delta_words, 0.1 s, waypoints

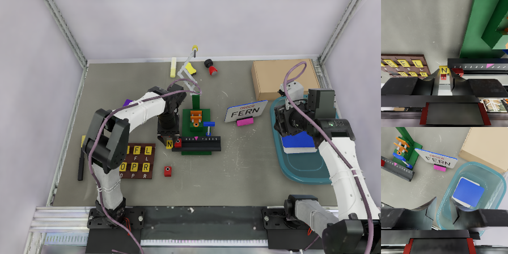R 277 759 436, -31 70 64, 90 0 43, 39. L -115 906 447, -1 100 1, 100 1 -1, 26. Camera 959, -3 87 49, 100 4 0

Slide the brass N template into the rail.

R away 1 tipright 1 open 1 L right 4 down 1 tipright 1 close 11
